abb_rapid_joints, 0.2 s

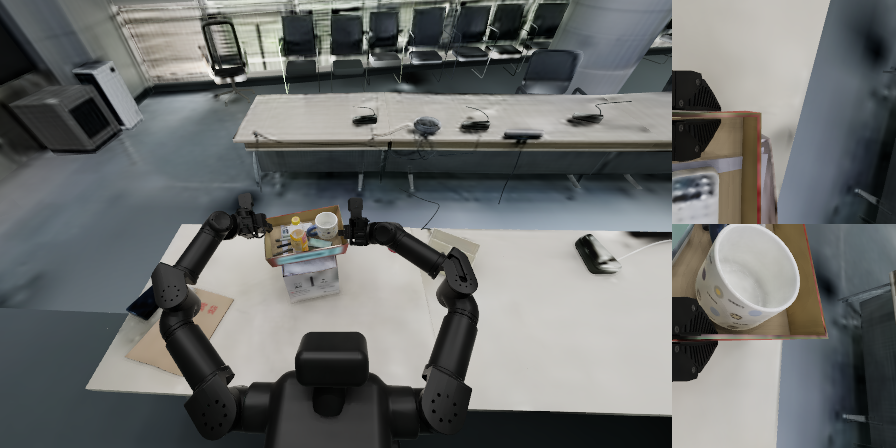R joints -99 -32 89 -80 -137 33 -46, 655 -33 269, 60 29 -75, 20 -96 -21, 4. L joints -111 45 -101 -62 146 51 50, 674 303 271, 51 0 -86, 19 -97 12, 7. Camera -106 -34 1166, 67 3 -74, 1 -100 -3
T_ROB_R: MoveAbsJ [-99.2,-31.8,88.9,-79.7,-137.0,32.7,-46.3], vmax, fine, tool0;
T_ROB_R: g_MoveTo 3.8;
T_ROB_L: MoveAbsJ [-111.4,45.3,-100.8,-62.2,146.1,51.2,49.7], vmax, fine, tool0;
T_ROB_L: g_MoveTo 7.2;

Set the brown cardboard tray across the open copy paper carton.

T_ROB_R: MoveAbsJ [-99.0,-31.9,89.0,-79.7,-136.8,32.7,-46.2], vmax, fine, tool0;
T_ROB_R: g_MoveTo 0.0;
T_ROB_L: MoveAbsJ [-111.1,45.2,-100.9,-61.9,146.3,51.3,49.5], vmax, fine, tool0;
T_ROB_L: g_MoveTo 0.0;
